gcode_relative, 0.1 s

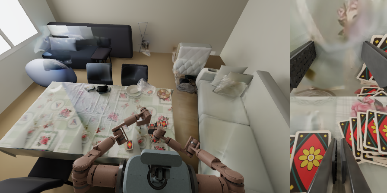R 538 -25 18, 71 -3 -70, 2 -100 7, 4. L 519 108 13, 0 -1 -100, 36 -93 1, 66. Camera -82 57 1199, 66 4 -75, 8 -100 1

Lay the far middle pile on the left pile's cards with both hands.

T1 G91 G1 X0.0 Y0.0 Z0.0 A0.0 B0.0 C0.0 S4.3
T2 G91 G1 X0.0 Y0.0 Z0.0 A0.0 B0.0 C0.0 S70.2
